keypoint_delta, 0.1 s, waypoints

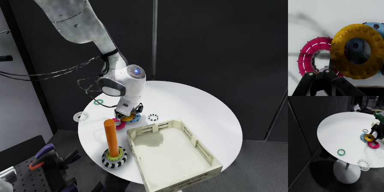R -90 498 640, -18 91 39, 91 0 41, 76. Camera 536, 0 49 87, 100 0 0

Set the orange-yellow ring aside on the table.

R481469521515501505485502491
